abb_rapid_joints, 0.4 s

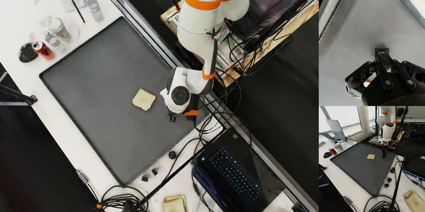R joints 8 18 17 -140 -18 157 91, 424 226 54, -1 0 -100, 75 66 0, 20. Camera 605 328 1105, -13 -16 -98, -78 63 0
MoveAbsJ [8.1,18.1,17.4,-140.2,-17.9,157.5,90.6], vmax, fine, tool0;
g_MoveTo 20.4;

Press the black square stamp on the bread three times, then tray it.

MoveAbsJ [10.1,19.9,15.3,-139.8,-20.0,159.2,93.9], vmax, fine, tool0;
g_MoveTo 0.0;
